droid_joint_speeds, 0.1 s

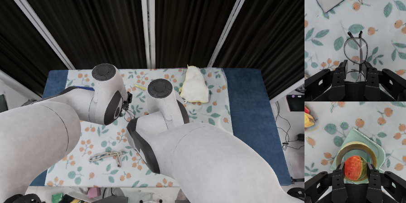R joints 35 10 -10 -140 4 150 34, 441 -51 94, -1 0 -100, -84 -54 1, 39. L joints -36 14 20 -136 -8 148 -110, 488 116 95, -1 1 -100, 82 -58 -1, 29. Camera 215 -59 876, 38 5 -92, 5 -100 -4

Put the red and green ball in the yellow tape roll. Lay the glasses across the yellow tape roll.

[0.01, 0.06, 0.03, -0.01, 0.02, 0.07, 0.01, 1.00, 0.01, 0.01, -0.01, 0.02, 0.01, -0.03, 0.07, 1.00]
